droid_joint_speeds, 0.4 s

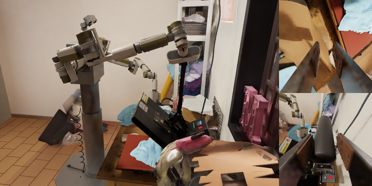R joints 18 49 -43 -27 -88 97, 651 -335 664, 14 89 -43, 97 -5 22, 42. L joints 20 75 -82 -81 57 -39, 489 5 187, 2 -45 -89, -43 -81 40, 22. Camera 532 -1494 905, -10 93 -34, 99 10 0

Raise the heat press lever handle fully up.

[0.00, 0.03, 0.05, -0.01, -0.02, -0.01, 0.52, 0.00, 0.00, 0.00, 0.00, 0.00, 0.00, 0.74]
